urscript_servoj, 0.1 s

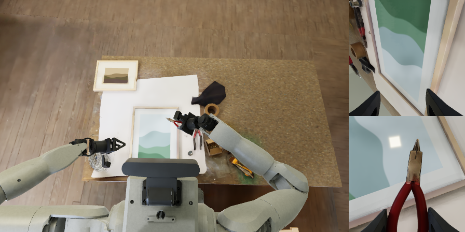R joints -27 -50 53 115 -27 -47 29, 469 -51 120, 21 58 -79, 95 -31 2, 40. L joints 6 89 -49 -123 -58 -25 -3, 341 249 128, 22 -73 -65, -2 66 -75, 46. Camera 75 -28 1284, 35 1 -94, 4 -100 0
servoj([-0.4727, -0.8767, 0.9309, 2.0071, -0.4672, -0.8278, 0.5049]) # right
rq_move(141) # right
servoj([0.1044, 1.5573, -0.8496, -2.1492, -1.0125, -0.4355, -0.0502]) # left
rq_move(124) # left

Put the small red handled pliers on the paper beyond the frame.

servoj([-0.5447, -0.8147, 0.9763, 1.9385, -0.4373, -0.8290, 0.5599]) # right
rq_move(255) # right
rq_move(123) # left
